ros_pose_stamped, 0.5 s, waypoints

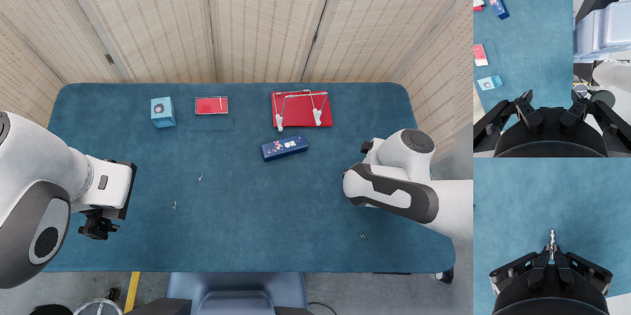R 494 -382 39, -3 0 -100, -28 -96 1, 7. L 331 245 321, 1 -1 -100, -100 1 -1, 85. Camera 233 -13 866, 38 3 -92, 7 -100 0
right_pose: {position: {x: 0.4936, y: -0.3822, z: 0.0387}, orientation: {x: 0.990, y: -0.141, z: -0.016, w: 0.000}}
right_gripper: {position: 0.0071}
left_pose: {position: {x: 0.3314, y: 0.2448, z: 0.3213}, orientation: {x: -0.703, y: 0.711, z: -0.007, w: 0.001}}
left_gripper: {position: 0.0849}

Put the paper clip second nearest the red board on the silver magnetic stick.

right_pose: {position: {x: 0.5035, y: -0.3877, z: 0.0432}, orientation: {x: 0.991, y: -0.132, z: -0.002, w: 0.001}}
right_gripper: {position: 0.0000}
